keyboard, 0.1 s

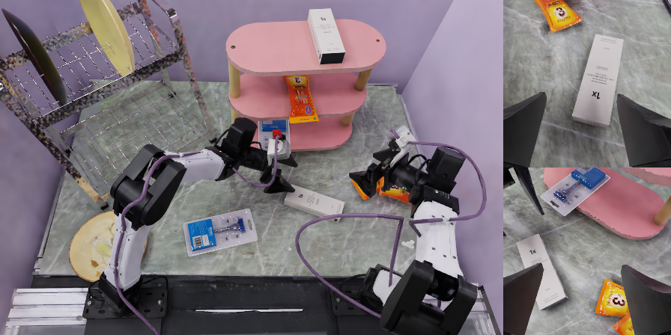R 301 766 477, -62 29 73, 75 -3 66, 87. L 124 852 492, 96 24 -14, -15 -1 -99, 79. Camera 958, 1 85 52, 100 -1 0

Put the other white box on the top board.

L> d3 f2 s1 e1
